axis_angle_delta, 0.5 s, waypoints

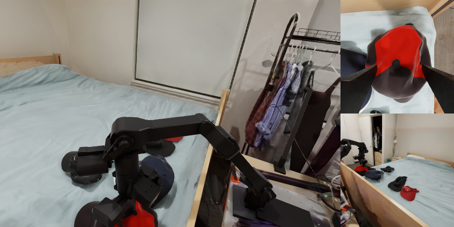R 368 251 140, -11 4 -99, 19 98 1, 80. Camera 212 536 592, 24 -88 -42, -94 -31 11

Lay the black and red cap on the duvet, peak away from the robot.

position: 0.2 -0.3 5.7; rotation: 0.49 -0.85 -0.20 7.8; gripper: 8.0
